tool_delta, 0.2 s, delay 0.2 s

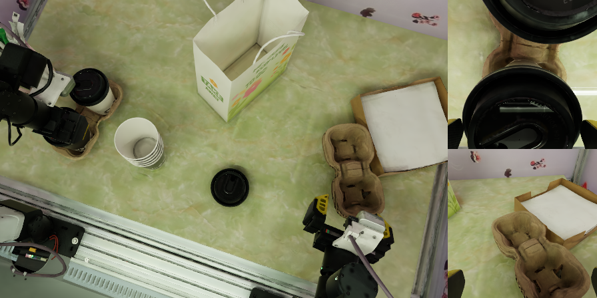R 233 703 54, 35 35 87, 93 0 -38, 92. L -360 761 242, 5 99 12, 95 0 -33, 87. Camera 888, -1 97 24, 100 1 0

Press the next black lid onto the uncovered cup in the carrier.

R500500500500500500501 L510500447500509500501
